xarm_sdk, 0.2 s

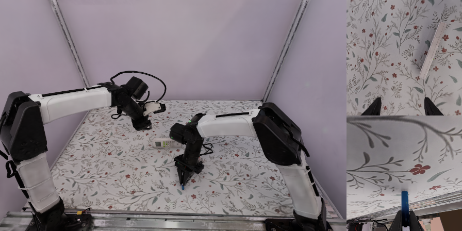R 149 -25 42, -47 24 -85, -58 -81 8, 9. L 367 135 153, 38 -28 -88, -90 -34 -28, 56. Camera -175 -5 653, 76 3 -65, 3 -100 -2
right.set_servo_cartesian([148.5, -24.8, 42.0, 174.4, 31.3, -38.4])
right.set_gripper_position(81)
left.set_servo_cartesian([366.7, 134.6, 152.7, -162.5, -22.6, -76.3])
left.set_gripper_position(520)

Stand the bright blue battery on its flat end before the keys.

right.set_servo_cartesian([157.1, -3.4, 46.9, 179.5, 33.3, -36.3])
right.set_gripper_position(0)
left.set_servo_cartesian([366.9, 134.8, 152.9, -162.4, -22.7, -76.3])
left.set_gripper_position(525)
